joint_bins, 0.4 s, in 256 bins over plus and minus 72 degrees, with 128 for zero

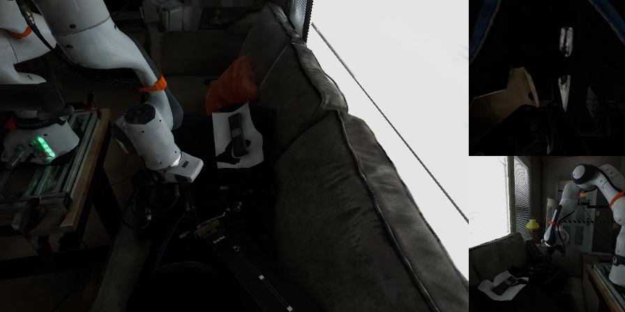R joints -46 37 12 -137 17 186 -69, 430 -303 355, 22 -7 -97, -22 97 -13, 32. Camera 467 -829 1016, 12 75 -65, 99 -16 0

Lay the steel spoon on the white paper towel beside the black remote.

128 128 128 128 129 128 127 90
